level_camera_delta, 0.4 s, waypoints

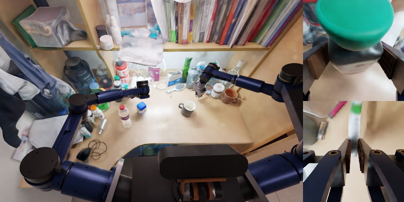R 374 924 678, 17 94 30, 41 20 -89, 10. L -191 890 690, -46 64 61, 80 0 60, 57. Camera 985, 0 83 56, 100 0 0

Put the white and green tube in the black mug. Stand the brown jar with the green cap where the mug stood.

R496473488497477488490 L536480491499504500477
